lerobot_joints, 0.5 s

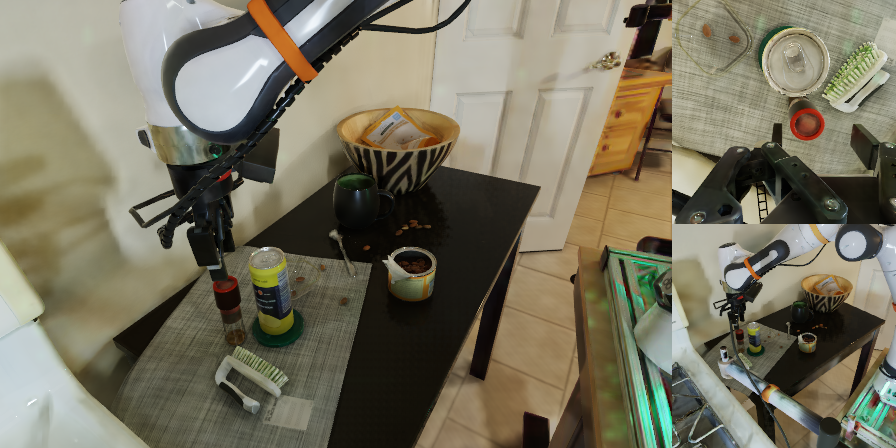R joints 21 31 -3 -93 2 123 -10, 642 223 167, -3 0 -100, -46 89 1, 64. Camera 281 588 537, 37 -75 -54, -91 -41 -4
{"j1.pos": 21.1, "j2.pos": 31.0, "j3.pos": -2.6, "j4.pos": -92.8, "j5.pos": 1.7, "j6.pos": 123.0, "j7.pos": -10.0, "grip.pos": 72}

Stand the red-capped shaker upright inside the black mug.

{"j1.pos": 20.9, "j2.pos": 33.7, "j3.pos": -2.2, "j4.pos": -92.1, "j5.pos": 1.1, "j6.pos": 126.3, "j7.pos": -12.5, "grip.pos": 72}
